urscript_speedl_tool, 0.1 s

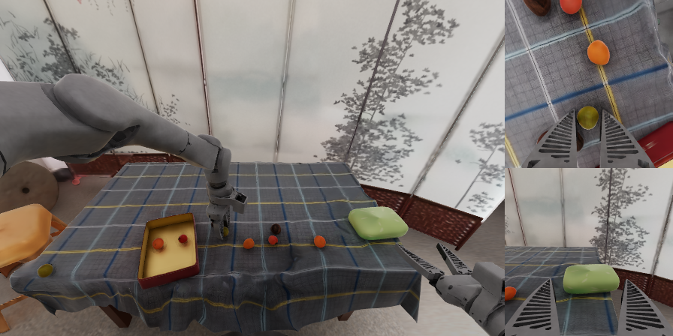R 512 541 367, -1 26 97, 100 0 2, 119. L -101 652 505, 0 100 0, -32 0 -95, 43. Base. Camera 675, 1 57 82, 100 -2 0

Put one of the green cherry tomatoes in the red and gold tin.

speedl(in_tool([0.000, 0.000, 0.000, 0.00, 0.00, 0.00]), a=5) # right
rq_move(2) # right
speedl(in_tool([-0.001, -0.001, 0.004, 0.00, 0.00, 0.00]), a=5) # left
rq_move(175) # left
set_base([0.000, 0.000, 0.00])
